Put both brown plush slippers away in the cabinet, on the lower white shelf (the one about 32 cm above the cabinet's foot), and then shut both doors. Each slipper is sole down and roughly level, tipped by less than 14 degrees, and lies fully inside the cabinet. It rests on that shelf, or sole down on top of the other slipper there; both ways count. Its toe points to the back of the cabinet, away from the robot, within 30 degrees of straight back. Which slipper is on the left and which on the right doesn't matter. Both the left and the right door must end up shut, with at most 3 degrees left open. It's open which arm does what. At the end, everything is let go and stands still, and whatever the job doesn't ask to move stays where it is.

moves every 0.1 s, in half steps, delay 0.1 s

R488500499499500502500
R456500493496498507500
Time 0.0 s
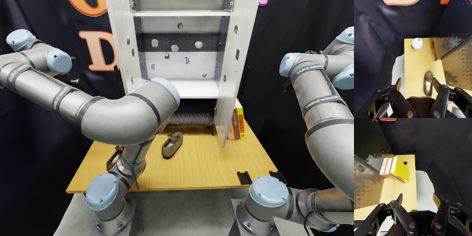C535 R640589429500587549600499501088 L376592432503588548600499497088

R410500481491498512500
R359500461483496518500
R313500434475494524500
R286504401466494526500
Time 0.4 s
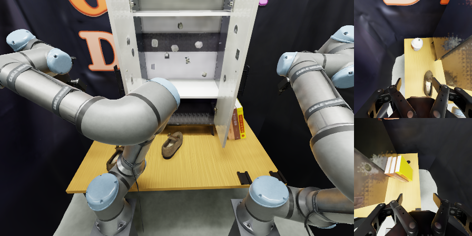C535 R628589427494589545600505502088 L376592432503588548600499497088

R275508365458494524500
R328506383466496518500
R343510358463496515500
R367514335460496510500
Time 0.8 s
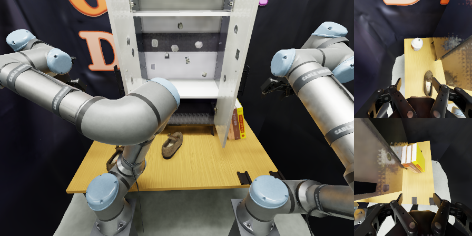C535 R605590415485593532599515503088 L376592432503588548600499497088

R386518313457496505500
R414524300457498499500
R446526304458498493500
R478526325463498490500
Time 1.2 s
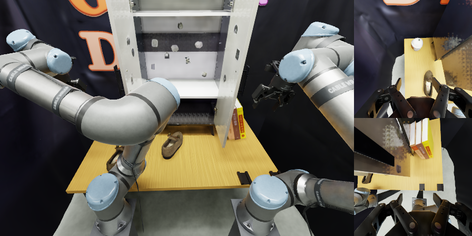C535 R589592391482597513598518501088 L376592432503588548600499497088

R501524355472498489500
R511518395480498491500
R513512433487500493500
R510506463493500496500
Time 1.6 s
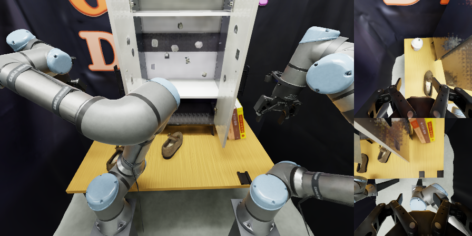C535 R588595376486599502599514500088 L376592432503588548600499497088

R505502481
R503500490
R501500496
hold
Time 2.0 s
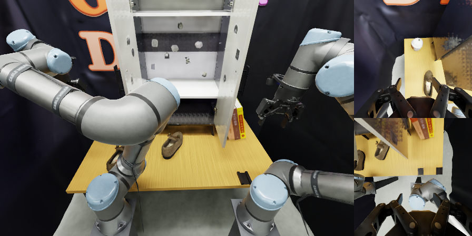C535 R589596372487599500599513500088 L376592432503588548600499497088

hold
R493500504
R472506520505500503500
R439512536509500506500
R399520552512500509500
R363526557513500514500
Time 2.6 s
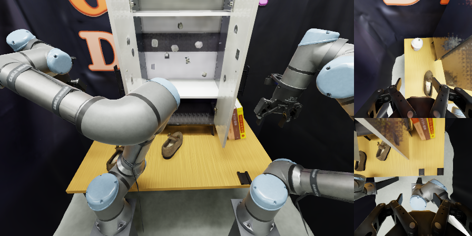C535 R586596374486599502599514500088 L376592432503588548600499497088

R332530549511500520500
R313530534510500523500
R311528512506500526500
R327524496504500526500
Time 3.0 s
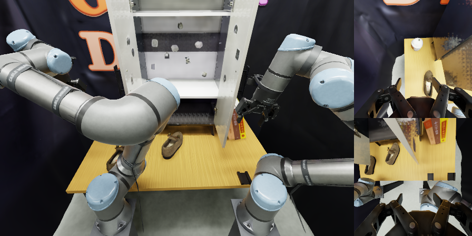C535 R565599381478597507597522501088 L376592432503588548600499497088

R365518487501498521500
R408514486500498515500
R447508490500500508500
R472506495
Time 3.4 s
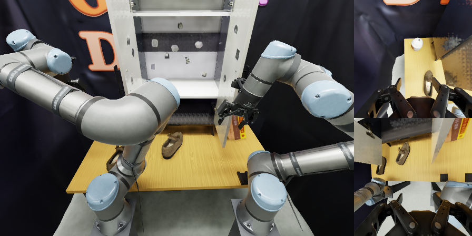C535 R550601379470595507595530502088 L376592432503588548600499497088

R486504498
R494504500
R496502501
hold
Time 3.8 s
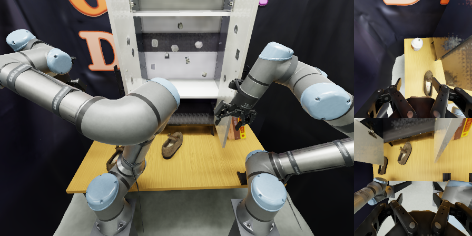C535 R548602379469595507595531501088 L376592432503588548600499497088

hold
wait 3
R495502505
R473506518503502497500
R440516538505508495500
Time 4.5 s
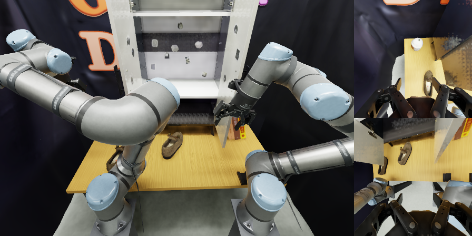C535 R548602379469595508595531501088 L376592432503588548600499497088

R403528563511512490500
R363546588513518489500
R330568611518524486500
R306594627522528485500
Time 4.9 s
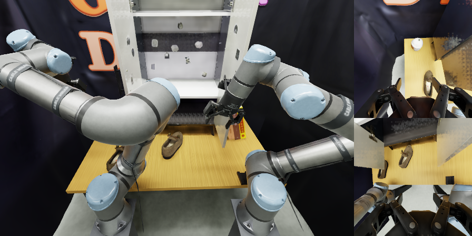C535 R538605386472595512596528498088 L376592432503588548600499497088

R345580602518522488500
R339602609522524487500
R336626614524526486500
R324658626529528485500
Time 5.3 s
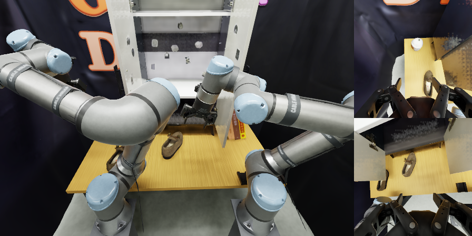C535 R514617401481595524597522489088 L376592432503588548600499497088

R362634600524524488500
R368654602524524488500
R379668599525524490500
R385688600528524489500
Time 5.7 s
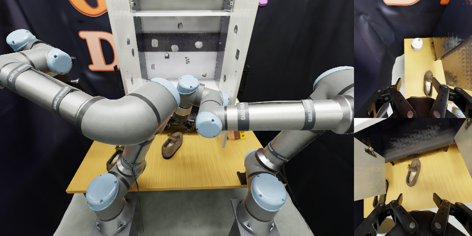C535 R498632413488593535597519482088 L376592432503588548600499497088

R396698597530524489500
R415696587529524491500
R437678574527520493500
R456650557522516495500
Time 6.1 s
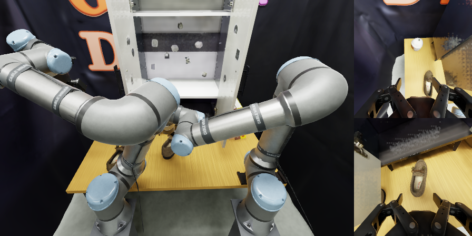C535 R484658426497588548595517474088 L376592432503588548600499497088

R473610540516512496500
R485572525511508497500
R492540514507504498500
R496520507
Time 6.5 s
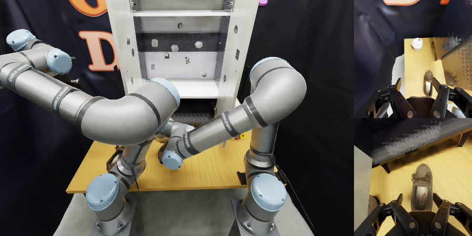C535 R481670431501585553594517470088 L376592432503588548600499497088

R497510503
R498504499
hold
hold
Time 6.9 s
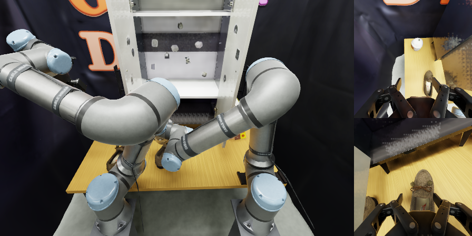C535 R481672431502584554594517470088 L376592432503588548600499497088

hold
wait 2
R497500489499496504479
R491502479500494508479
R488502468499490512479
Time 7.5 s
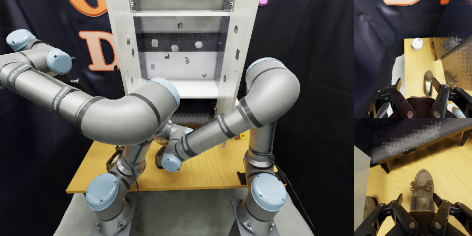C535 R480672430501584554594518471088 L376592432503588548600499497088

R483504461500488515490
R485502463500488515490
R483504461500486515479
R483506461500486515478
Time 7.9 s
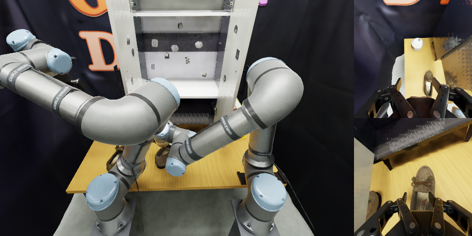C535 R479672427495584554594522475067 L376592432503588548600499497088

R482506458500484516478
R481508456500484516490
R483506462500486515490
R482516475501488513493
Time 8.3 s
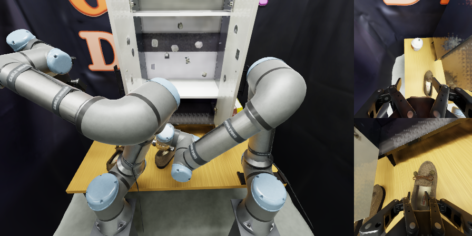C535 R477673421485583553594529481045 L376592432503588548600499497088

R483524485499490510493
R481532495500492508493
R484532500500494506490
R486536507
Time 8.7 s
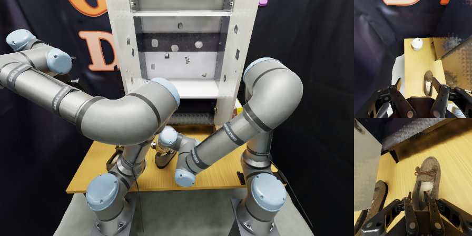C535 R475676419480582553593533485039 L376592432503588548600499497088

R488536513
R491538520
R493532519
R491530518
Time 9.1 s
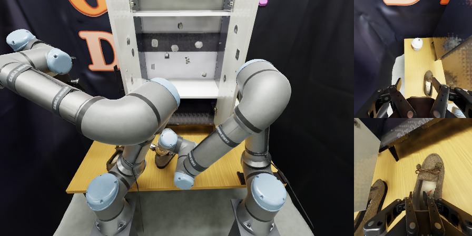C535 R473680421478582553593534486035 L376592432503588548600499497088

R491526518
R492524516
R494522515
R495518511
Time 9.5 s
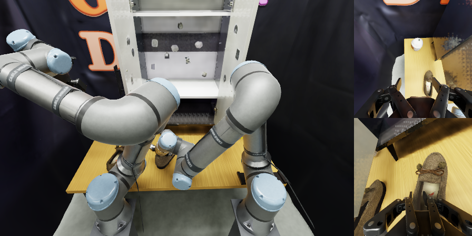C535 R472683423477582553593535486035 L376592432503588548600499497088

R498516508
R499514504499500498465
R502514501499500498464
R500500500500500500500
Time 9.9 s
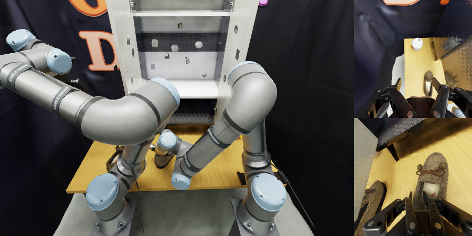C535 R471683424477581553592536486035 L376592432503588548600499497088

R500500500500500500514
R502490499500500500507
R505476495500500500508
R505472495500500500512
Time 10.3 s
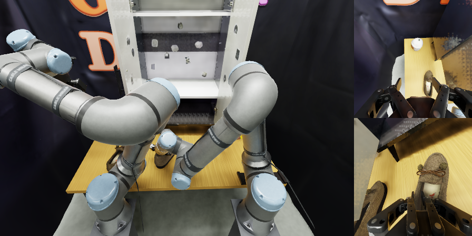C535 R471682424477581554592536486027 L376592432503588548600499497088

R503472497500500500508
R502478499
R502486501
R500492500
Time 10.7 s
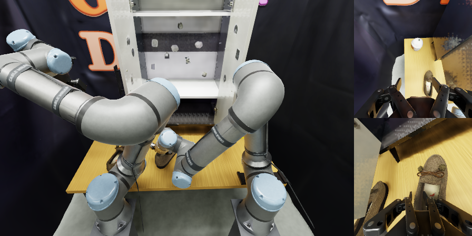C535 R472680423477581554592536486036 L376592432503588548600499497088

R499494502
R498496501
hold
hold
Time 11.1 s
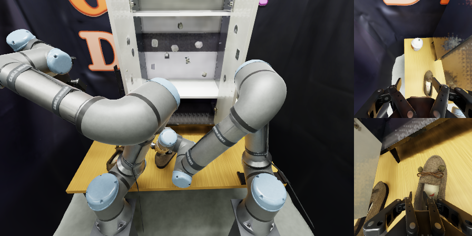C535 R472679423477581554592536486036 L376592432503588548600499497088

hold
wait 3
R502506501497496487500
R502512501496490474500
R502516501494486461500
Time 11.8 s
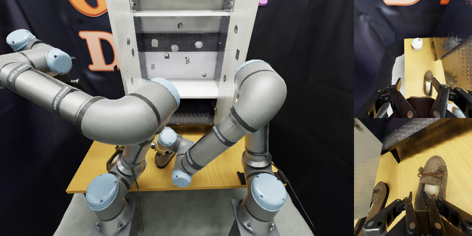C535 R472679424478582553593533487036 L376592432503588548600499497088

R501520502491484454500
R501520502493486463500
R501518502494490474500
R501516502498494485500
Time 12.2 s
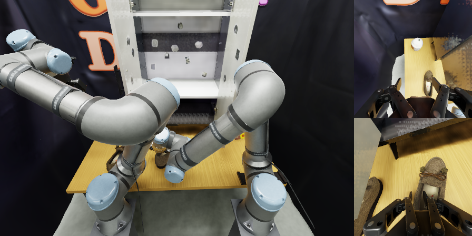C535 R472681424488586550598519491036 L376592432503588548600499497088

R501514502498498491500
R500510500499498496464
R500506500501500498464
R500504500500500500464
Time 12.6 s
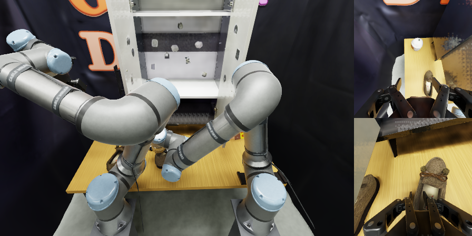C535 R472683424491587549599514493036 L376592432503588548600499497088

hold
R500502500500500500475
R501502498500500500479
R501502498500500500481
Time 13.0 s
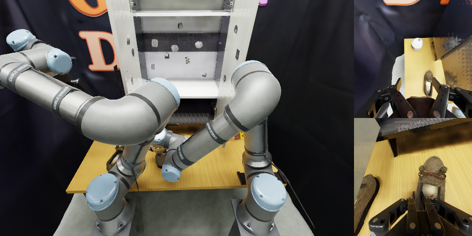C535 R472683424491586549599514493019 L376592432503588548600499497088

R501500498500500500481
R501500498500500500482
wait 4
R504486501
R506472502
R511442505
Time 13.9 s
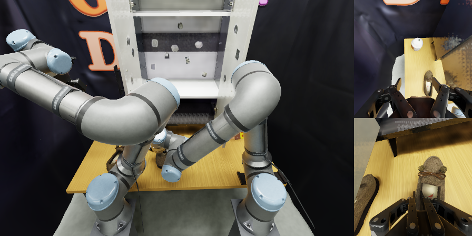C535 R472682424491586549599514493017 L376592432503588548600499497088

R517414506
R531382506501498498484
R544356505501498498485
R562342500499496498486
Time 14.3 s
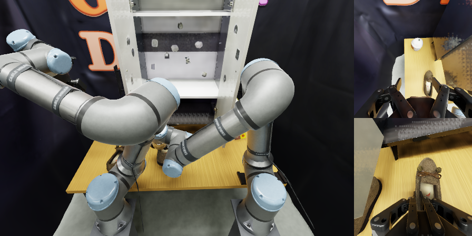C535 R474674424492587549599513493014 L376592432503588548600499497088

R573334496499496496487
R561372495499496498487
R567370497501496496488
R571368496
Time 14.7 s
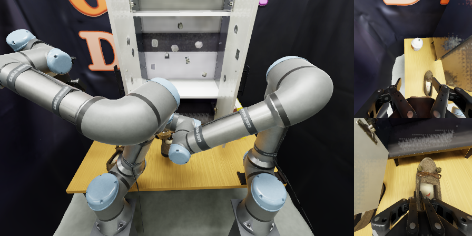C535 R482656424492587549599512495013 L376592432503588548600499497088

R581356500501496496490
R588344504
R569376506
R572374511501496498490
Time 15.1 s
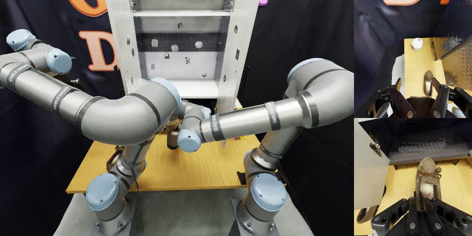C535 R492638424493587549599510496012 L376592432503588548600499497088

R575370515
R581358521501496496490
R588346527
R571378523
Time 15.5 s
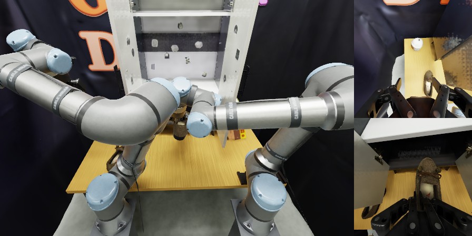C535 R501623426493587549600509498012 L376592432503588548600499497088

R571376527
R575372530501498498490
R582360536
R589348540
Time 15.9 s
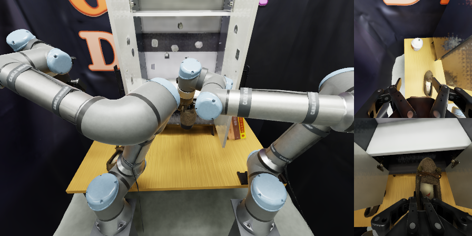C535 R509608429494587549600508499012 L376592432503588548600499497088

R570380533
R550416523
R530450512
R515472506
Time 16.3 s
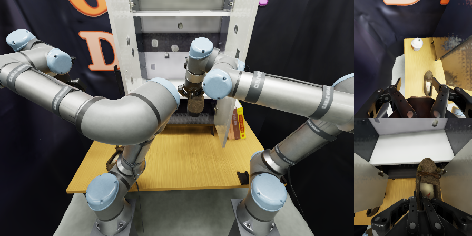C535 R516596433494587549600507499012 L376592432503588548600499497088

R508484502
R504490501
R502494501
hold
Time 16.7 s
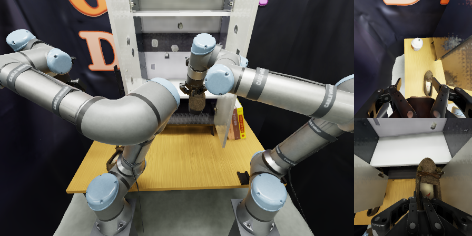C535 R518593433494587549600507499012 L376592432503588548600499497088

hold
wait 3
R492498508499498498490
R471486532499496498490
R441472567499492496490
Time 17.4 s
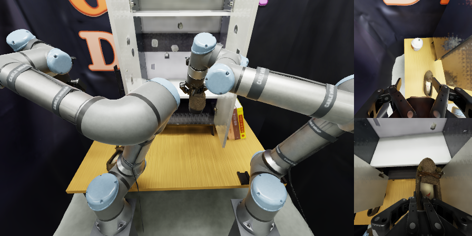C535 R517593434494587549600507499013 L376592432503588548600499497088

R409460611502490494490
R382456659502486492490
R361464706503484490490
R389476671502488492490
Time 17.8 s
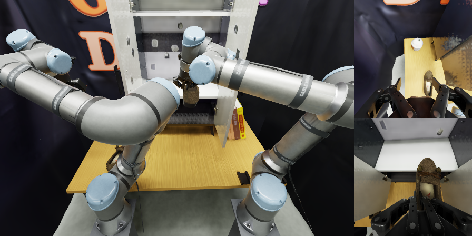C535 R506588448494587549600504504013 L376592432503588548600499497088

R390492699502486492490
R397510719504486491490
R401528743504484491490
R425528698504488493490
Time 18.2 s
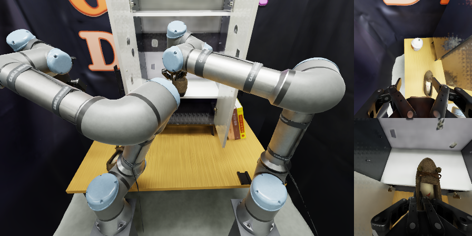C535 R492587472494587550600501510013 L376592432503588548600499497088

R441540693504488493490
R457544671504490493490
R470540639503490495490
R480530598503494497490
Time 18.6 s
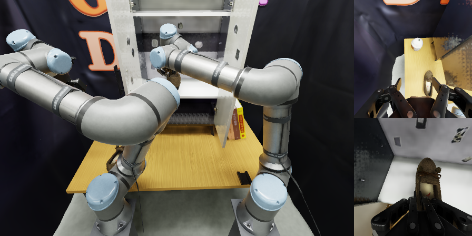C535 R486591492495586551599498514012 L376592432503588548600499497088

R488520561
R493510533
R497506518
R498502508
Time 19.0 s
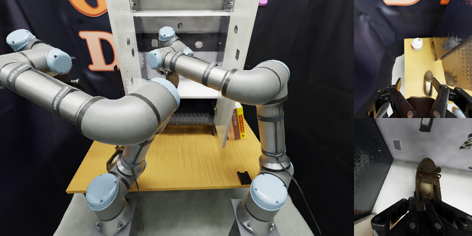C535 R484594502494586551599497516012 L376592432503588548600499497088

R499502504
hold
hold
hold
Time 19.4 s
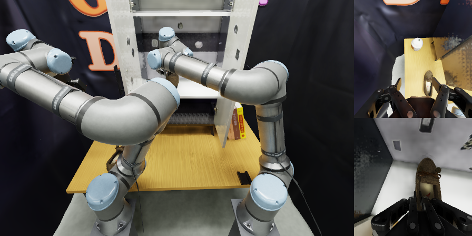C535 R484594502494586552599497516012 L376592432503588548600499497088

hold
R501510498
R501522498
R501534498
R501532498
R501530498
R501524498
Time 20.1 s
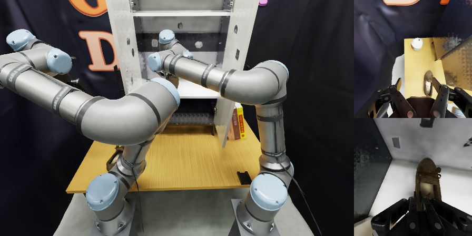C535 R484597502494586551599497516012 L376592432503588548600499497088

R501516498500500500526
R501510498500500500526
R501506498500500500526
R501502498500500500526
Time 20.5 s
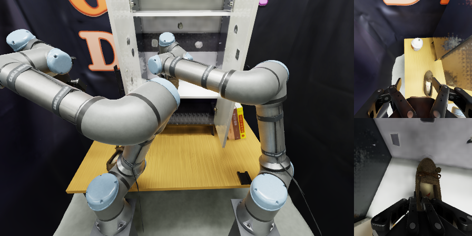C535 R484600502494586551599497516019 L376592432503588548600499497088

R501502498500500500519
R501500498500500500505
hold
hold
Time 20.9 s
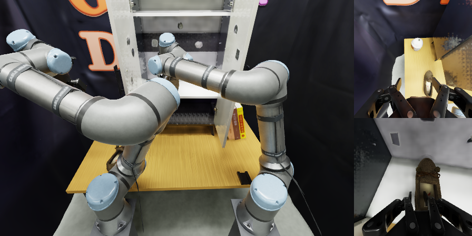C535 R484600502494586551599497516038 L376592432503588548600499497088

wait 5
R501478488
R503454474
R503436457
R503424443
R502440453
R501458465
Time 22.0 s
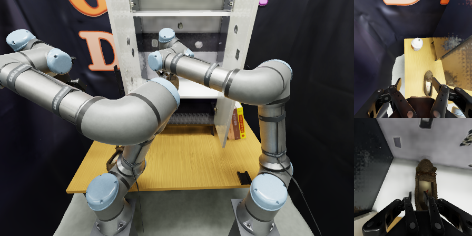C535 R484592497494586551599497516038 L376592432503588548600499497088

R501474480
R501486490
R501494496
hold
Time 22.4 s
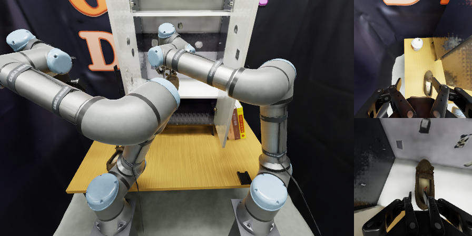C535 R485589494494586551599497516038 L376592432503588548600499497088

R499502504
R499504504
R499504504
R499506504
R499506504
R499504502
hold
